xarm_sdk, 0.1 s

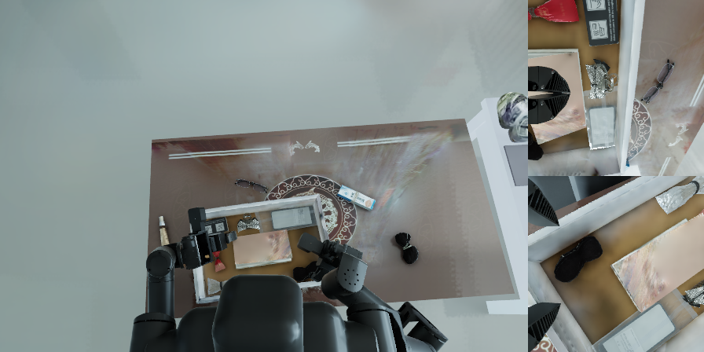R 228 -189 147, 1 25 -97, 89 -44 -10, 88. L 334 97 167, 34 -47 -81, 0 -86 50, 0. Camera 78 -20 1470, 34 0 -94, -4 -100 -1
right.set_servo_cartesian([228.5, -188.7, 147.2, -173.8, -13.0, 62.6])
right.set_gripper_position(794)
left.set_servo_cartesian([334.3, 96.9, 167.0, 148.2, -17.2, 10.4])
left.set_gripper_position(0)

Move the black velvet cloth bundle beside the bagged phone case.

right.set_servo_cartesian([228.4, -184.5, 134.1, -170.2, -11.7, 70.4])
right.set_gripper_position(723)
left.set_servo_cartesian([334.2, 96.9, 167.0, 148.1, -17.2, 10.4])
